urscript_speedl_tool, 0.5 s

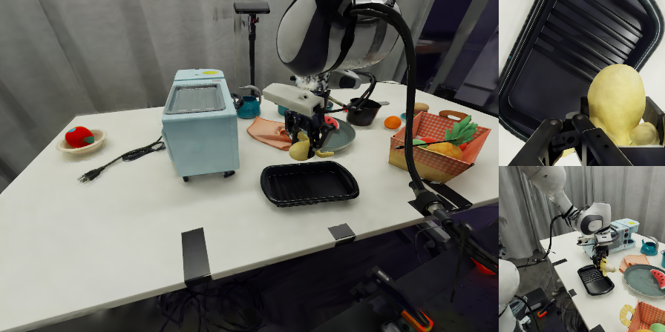R 137 311 458, -1 100 -1, -60 0 80, 55. Camera 407, -1 62 78, 100 2 0

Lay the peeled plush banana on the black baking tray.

speedl(in_tool([0.044, -0.027, 0.005, 0.00, 0.01, 0.20]), a=5)
rq_move(209)
